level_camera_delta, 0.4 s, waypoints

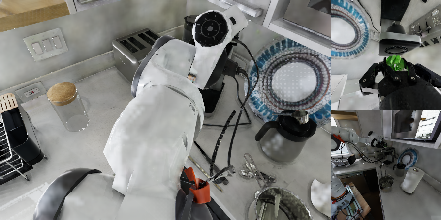R 181 398 686, 26 54 80, -95 0 30, 58. Camera 802, 0 75 66, 100 0 0

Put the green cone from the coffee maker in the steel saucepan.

R518509454499512504460
